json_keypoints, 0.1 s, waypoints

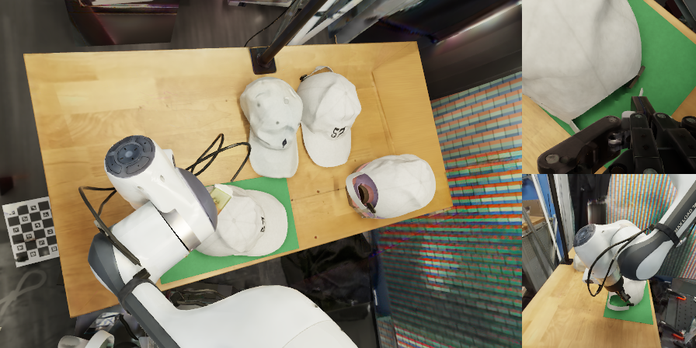R 395 167 89, -22 -38 -90, -88 48 1, 0. Camera 383 292 886, 19 -35 -92, 15 -91 38
{"arm": {"points": [420.8, 212.5, 197.0, 403.6, 162.4, 88.8, 386.0, 172.0, 89.0]}}

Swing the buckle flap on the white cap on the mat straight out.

{"arm": {"points": [444.2, 227.5, 157.6, 410.9, 163.6, 61.1, 396.3, 177.1, 59.3]}}
